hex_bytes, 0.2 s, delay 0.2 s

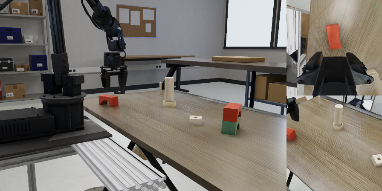R -89 113 795, -1 100 -1, 72 2 69, 50. Camera 186, 0 19 98, 100 0 0

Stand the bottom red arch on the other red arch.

84D7F38298037F97CD000
